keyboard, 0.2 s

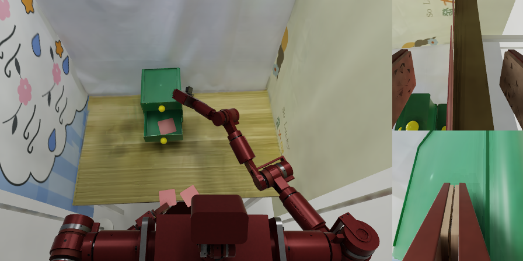R -76 1080 652, -62 41 66, 63 77 11, 0. L -122 1316 178, 80 1 60, -1 100 0, 50. Camera 1313, 1 92 40, 100 -1 0

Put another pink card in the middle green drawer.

L> x40
